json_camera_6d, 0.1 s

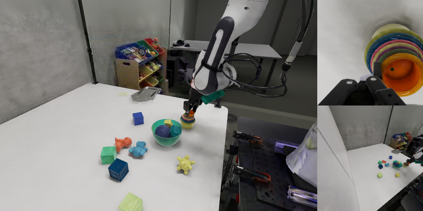R 174 36 871, -12 76 64, -79 32 -52, 50. Camera 571, 0 -86 -50
{"arm": {"position": [0.174, 0.036, 0.871], "rotation": [0.601, 0.564, -0.567, -0.791, 0.316, -0.524], "gripper": 0.050}}

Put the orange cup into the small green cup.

{"arm": {"position": [0.173, 0.036, 0.874], "rotation": [0.601, 0.562, -0.569, -0.791, 0.315, -0.525], "gripper": 0.011}}
